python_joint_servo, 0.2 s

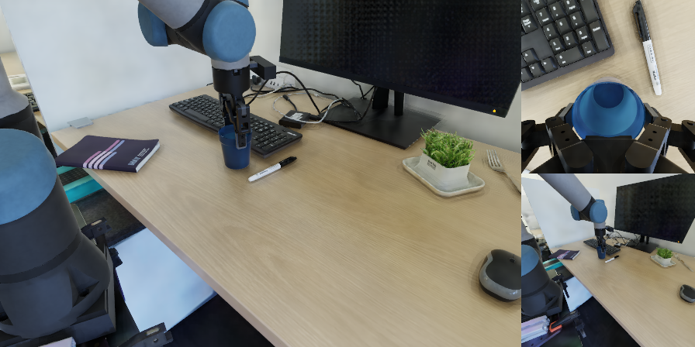R joints -165 -87 131 -133 -90 15, 357 233 74, 0 0 -100, 0 -100 0, 72. Camera 163 -413 407, 31 78 -54, 93 -38 -2
arm.servo_j([-2.886, -1.525, 2.279, -2.324, -1.568, 0.254])
arm.gripper.move(0.072)

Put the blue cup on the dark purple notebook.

arm.servo_j([-2.880, -1.560, 2.259, -2.268, -1.568, 0.261])
arm.gripper.move(0.032)
